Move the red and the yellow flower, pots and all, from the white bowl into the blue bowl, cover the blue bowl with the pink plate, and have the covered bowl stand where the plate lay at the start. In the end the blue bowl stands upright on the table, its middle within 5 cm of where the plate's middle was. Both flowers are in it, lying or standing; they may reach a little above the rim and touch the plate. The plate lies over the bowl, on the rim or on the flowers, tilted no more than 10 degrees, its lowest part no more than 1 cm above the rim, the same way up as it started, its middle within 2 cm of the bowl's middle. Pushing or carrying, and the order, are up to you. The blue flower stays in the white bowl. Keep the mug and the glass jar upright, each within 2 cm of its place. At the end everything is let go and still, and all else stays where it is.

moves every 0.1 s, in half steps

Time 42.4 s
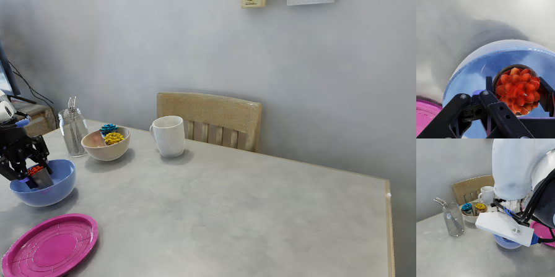C527 R383594393524597500515496599051e354457303

R495508502500500506490
R497506501
hold
hold
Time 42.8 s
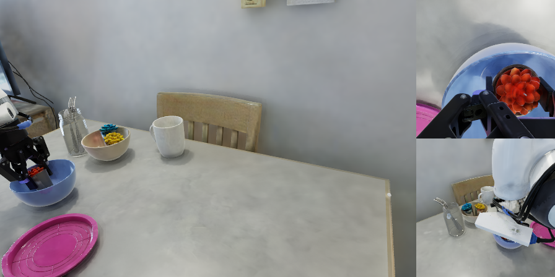C527 R383595393522598500516497599051e355457303

hold
hold
hold
hold
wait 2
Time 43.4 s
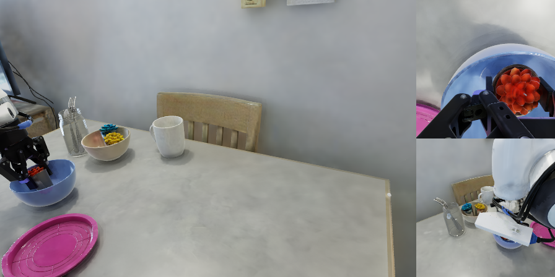C527 R383595393521598500515496599051e355457303

R501500498500500500514
R501500498500500500513
R501500498500500500513
R501500498500500500507
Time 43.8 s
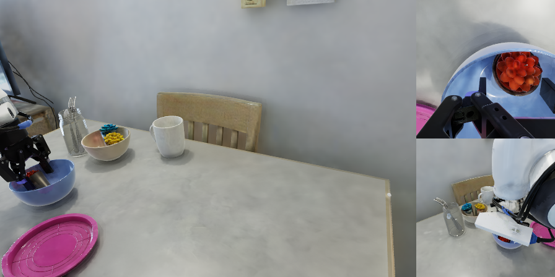C527 R383595393521598500515496599064e355457303

hold
hold
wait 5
R500456504
R500412511
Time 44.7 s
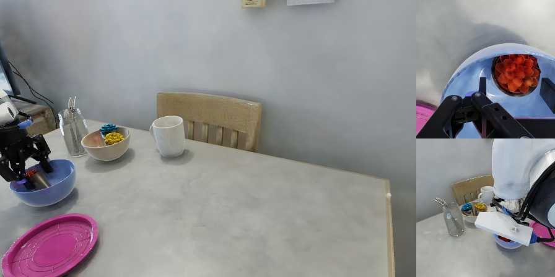C527 R383594394521598501515496599064e355457303

R514398531501508503500
R529400543502514505500
R540416552504520506500
R553446558504522506500
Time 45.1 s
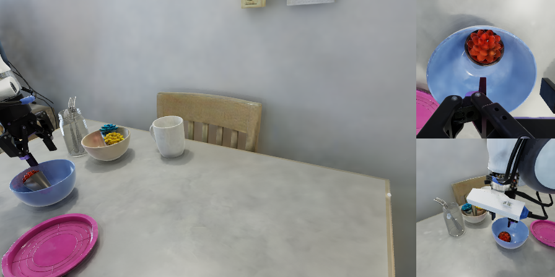C527 R387581401519598504522492597064e357454301

R560468563502522507500
R562482568502522507500
R544496555500514504500
R541502560500514504505
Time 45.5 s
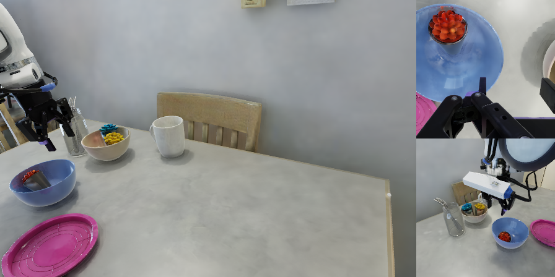C527 R397576409516599506532489594065e361456304

R540502564500516504505
R547498575502518507500
R535498560500514506500
R539498562500516506500
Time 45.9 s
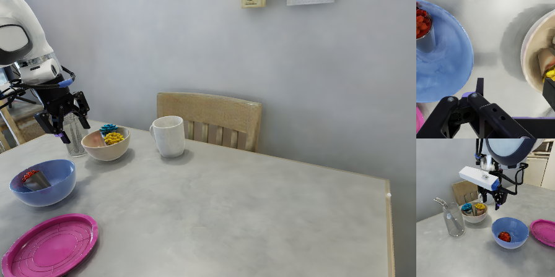C527 R404575418514599508539487591070e364462308

R541498567500516506500
R544498572502518507500
R534500562500516506500
R530502556500516504500
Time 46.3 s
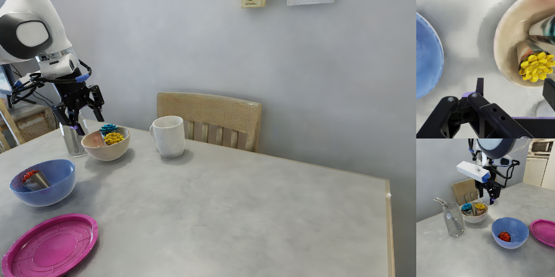C527 R411573426512599510545486588070e368468313

R524504550500514504500
R519504546500514504500
R515504540499514504500
R513504535499512504500
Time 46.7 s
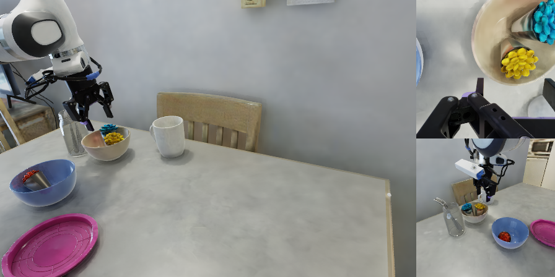C527 R415573431511599511550485586070e371473316

R508504529499510504500
R505504526496510505500
R502504522496510505500
R503504520497510503500
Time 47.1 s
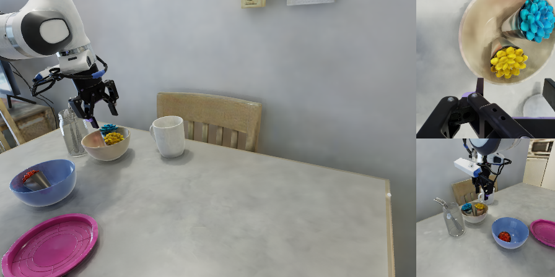C527 R418573435510599512552485584070e373477318

R503504520499510504500
R499506515497508503500
R495506509497506503500
R492506505495506502500
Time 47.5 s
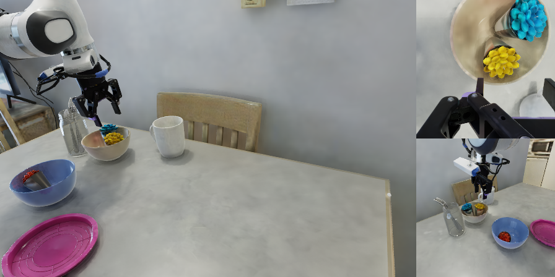C527 R419573436510599512553484583070e374479319

R489506502495506502500
R489506502495506502500
R489506500497506503500
R493504502
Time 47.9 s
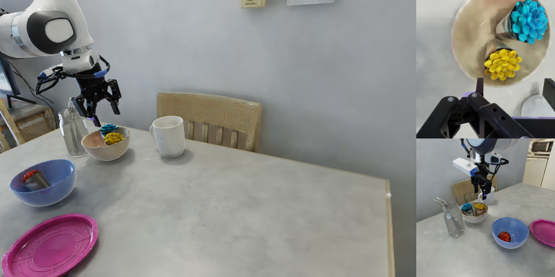C527 R418573437509599511555486583070e374480319

R497504501
hold
hold
hold
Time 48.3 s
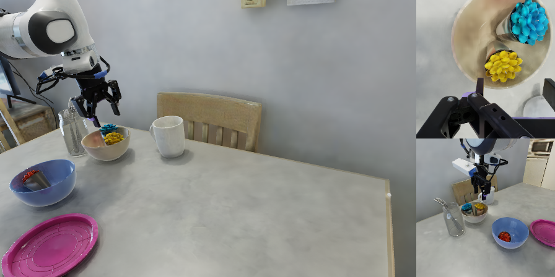C527 R418573437509599511556486582070e375481319

hold
hold
R499528502498496499500
R499558504499494497500
R502578507499492497500
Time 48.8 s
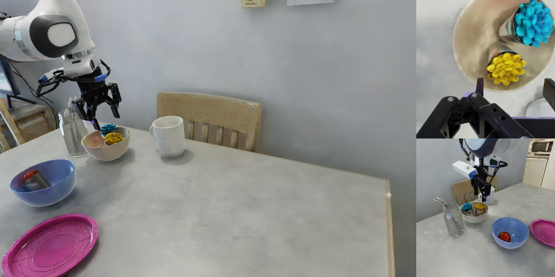C527 R417576437508599510556487582070e375482320

R505574508501490498500
R510564514503492497500
R511552517505492498500
R511540517505494498500
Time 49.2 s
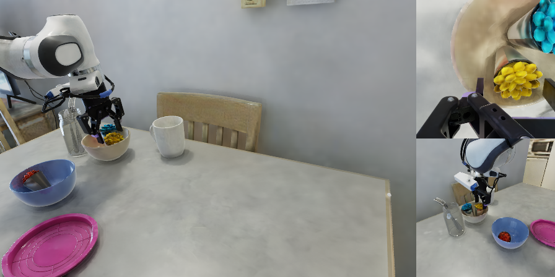C527 R417588436508599508554489583070e376489322

R509534516505494498500
R507528515505494498500
R505524515505494498500
R505522515505494498500
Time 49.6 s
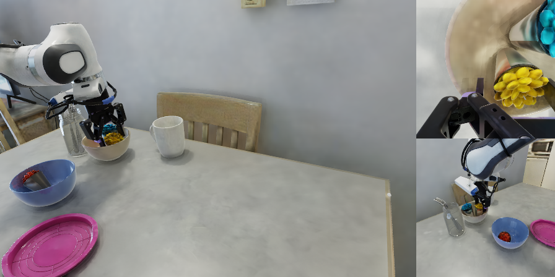C527 R418592437508599508554489583070e376492323

R505520515505494498500
R505520515505496498500
R506518513505496498500
R506514513507496498500
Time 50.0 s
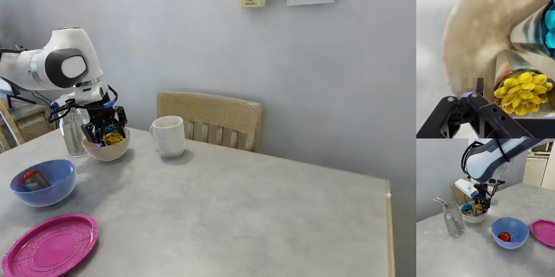C527 R418595437509599508554489584070e377494323

R504508512506496500500
R505504510504496500500
R503502510504496500500
R503502510504496500500
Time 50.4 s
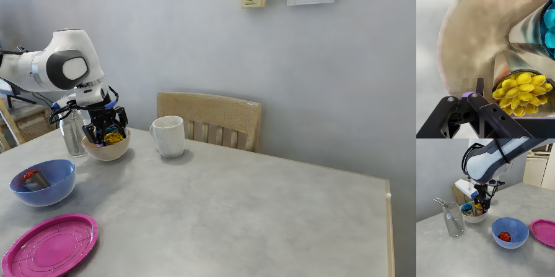C527 R418595437509599508554488583070e377495323

R501502509504496500500
R502502507
R500502504
hold
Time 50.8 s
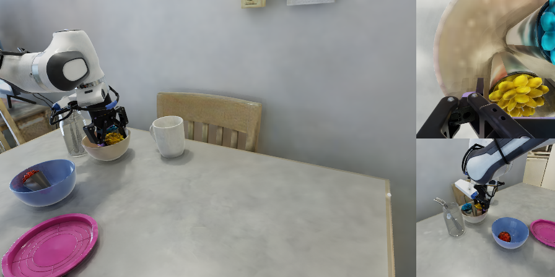C527 R419595439509599510552487584070e377495323

hold
hold
hold
hold
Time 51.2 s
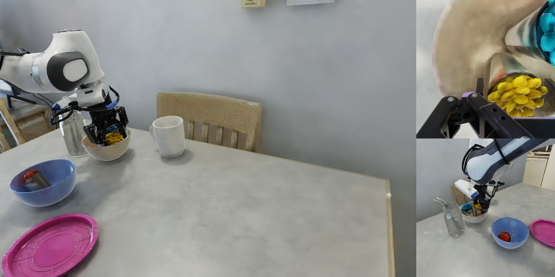C527 R419595439509599511552486584070e377495324

R500500496500500500460
R500500496500500500460
R500500496498500499460
R499498497498500499460
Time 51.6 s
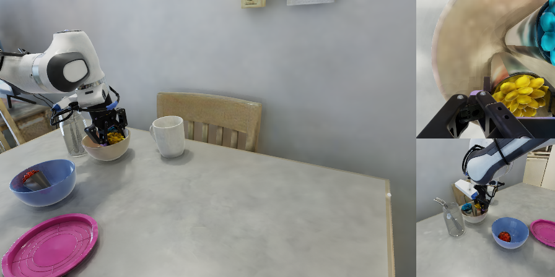C527 R419596439509599511552486584056e377495323

R499498497498500499460
R499498497498500499460
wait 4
R498466495
R498434495
R491394484
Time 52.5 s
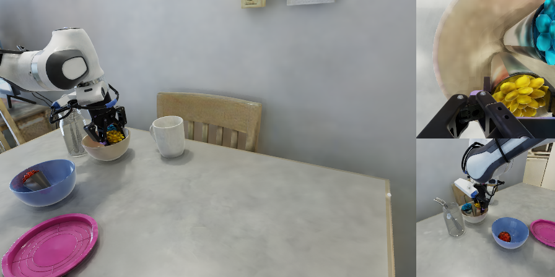C527 R418592439509599511552486584056e376493323

R489364472
R477380447496488505490
R467408422492478510490
R461448400489468513490
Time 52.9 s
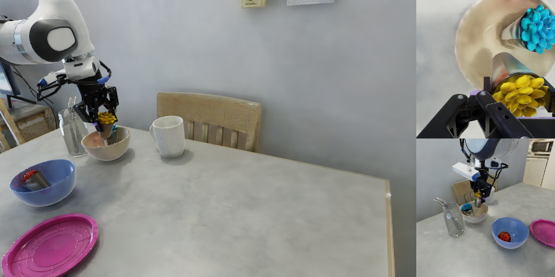C527 R416576435506599511547487587056e375480319

R452474390488464515490
R454486406491468514490
R453488408493468514490
R453486408494468515490
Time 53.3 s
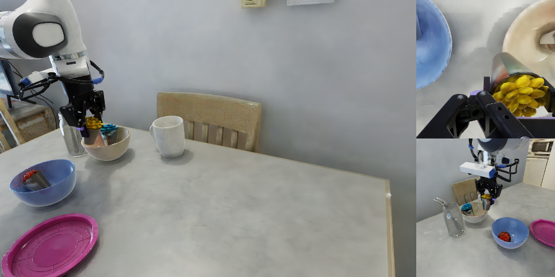C527 R410575422499600504532496595056e374469313

R459486416497472514490
R459484416497470514490
R458482414499468515490
R462482424499472515490
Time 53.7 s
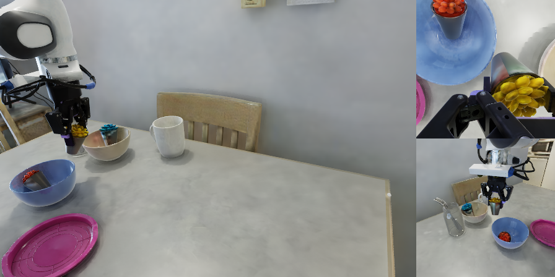C527 R404576410492600499516502599056e373461307

R462480419499472515490
R463480422499472515490
R466480425499472515490
R475480446500482511490
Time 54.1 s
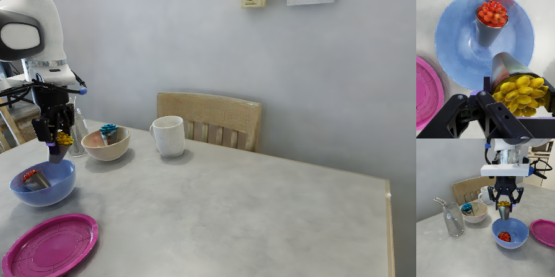C527 R398575399487599495501506600056e373456302

R479480454501484509490
R482480461501486509490
R484482464501488509490
R488482470501490509490
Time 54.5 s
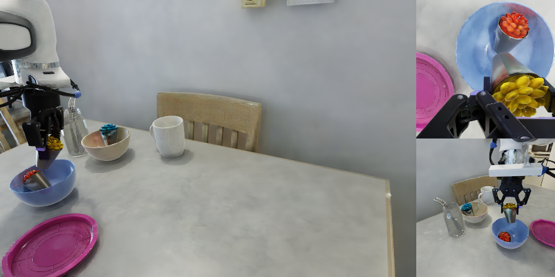C527 R395575393484598492493507599056e373452299

R490482475502492507490
R493482480502494507490
R494480483500494506490
R494480483500494504490
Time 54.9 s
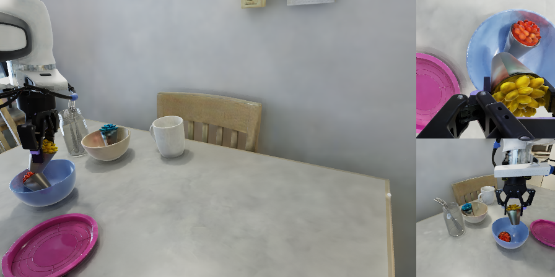C527 R393575390482598490488508599056e373451297

R495480485502494505490
R498482489
R500482494
R503482499
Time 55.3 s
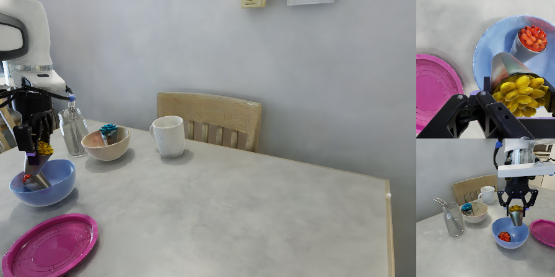C527 R392575387481598489485508599056e373450296

R506482502
R505484504
R505486504
R503490503
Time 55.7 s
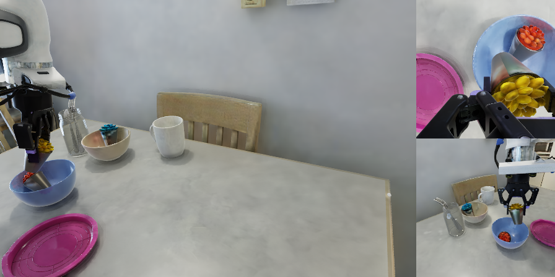C527 R393573388481598491485507599056e374449295

R501496503
hold
hold
hold
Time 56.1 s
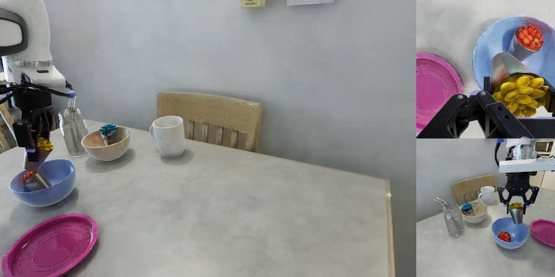C527 R393572388480598491486506599056e374449295

hold
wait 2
R498532499
R494560498
R493580497
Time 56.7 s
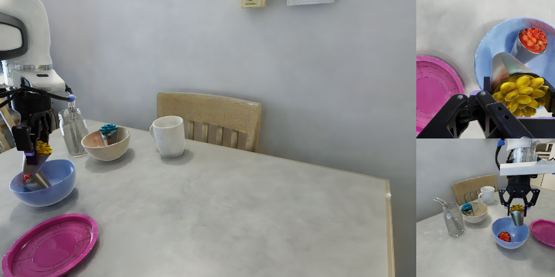C527 R392575386479597490486507599056e374450295

R497578503
R498572506
R498562510
R500552511
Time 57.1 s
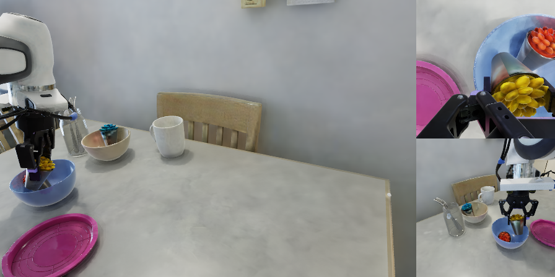C527 R390585385479597490486508599056e374453299

R500544511
R500538511
R502534511
R502532511
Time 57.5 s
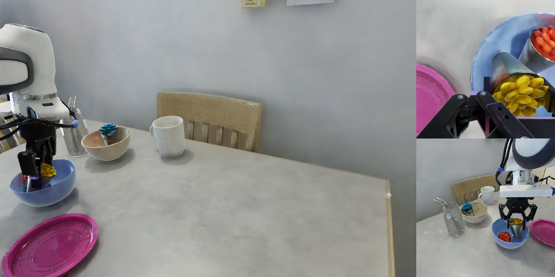C527 R390589385479597490486508599056e374454301

R503532510
R503532510
R503528510
R503522510
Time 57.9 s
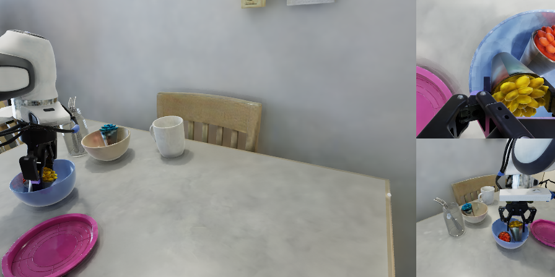C527 R390592385479597490486508599056e374456302

R503518510
R505514510
R505512510
R505512510
R505512510
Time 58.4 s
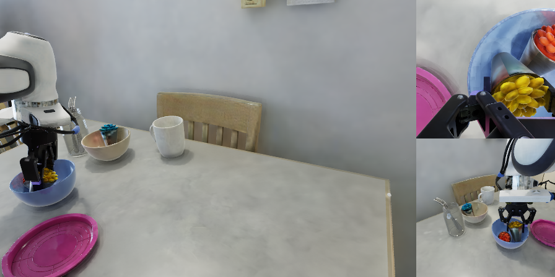C527 R390593385480597490486507599056e374456302

R503510510
R502508507
R500504504
hold
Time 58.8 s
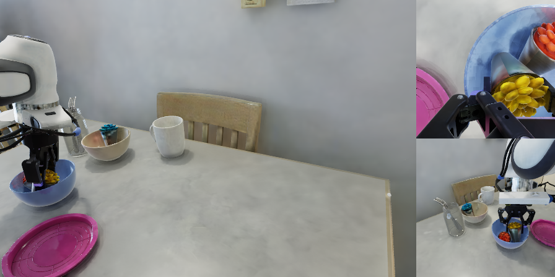C527 R390594386480598491486506599056e374457303

R500498504
R500498504
R501498503
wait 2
R500498500498500499514
R500500500498500499512
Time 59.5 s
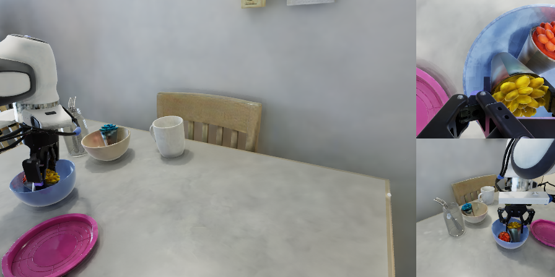C527 R390594386481598491486506599059e374457303

R500500500498500499512
R498500499497500501505
R500502496
R500502496
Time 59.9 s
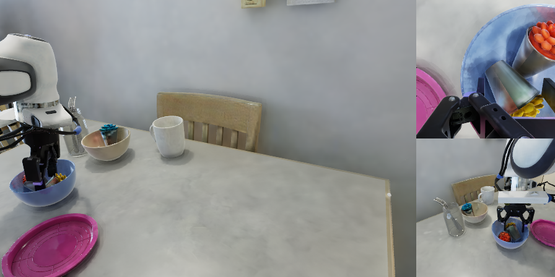C527 R390594387480598491486506599068e374457303

R500502496
hold
hold
hold
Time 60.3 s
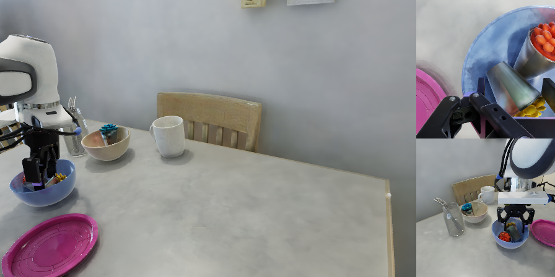C527 R390594387480598490485507599067e374457303

hold
R514456497
R526412495
R547408477503510493492
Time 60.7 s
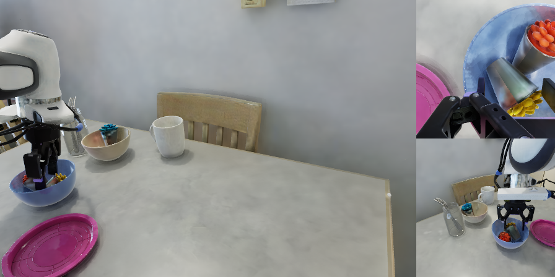C527 R392590387480597490486507599066e375456302

R564414456506518485492
R557440445504520482495
R555474427503522480491
R557496423506524479491
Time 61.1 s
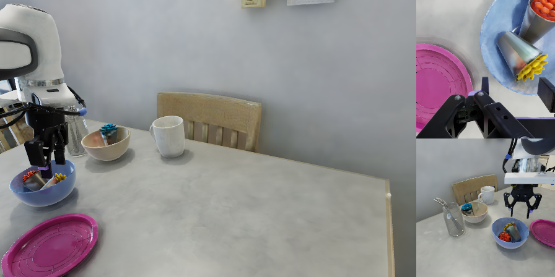C527 R402582382484599494497506600055e375450296

R557508423507524477491
R540506438505518481500
R531504445506514483493
R523502455506512485492
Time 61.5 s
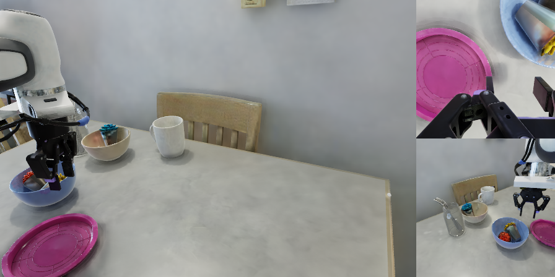C527 R409585375490599496506505600050e375448293

R524502460506512485492
R520500463506510485500
R518498468507508488500
R512496473506506489500
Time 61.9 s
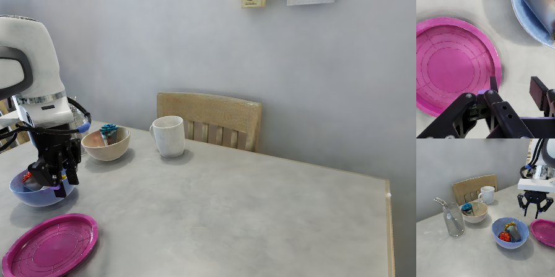C527 R414587371495600497513504599042e375447292

R510494474506506489500
R509494476506504489500
R508492478506504489500
R508492478505504491500
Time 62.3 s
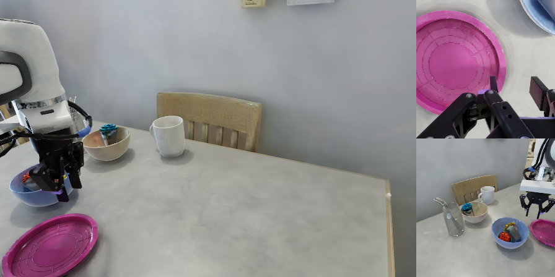C527 R416588369497600498516503599042e375447291

R505490481505502491500
R499488485505500493500
R496486488505500493500
R495486490505500493500
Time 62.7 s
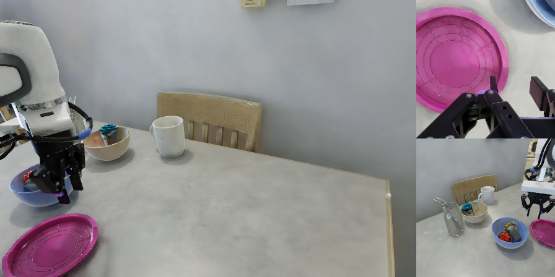C527 R417589368497600498517502598042e375447291

R495486490505500493500
R495486490505498493500
R495488490
R495490492
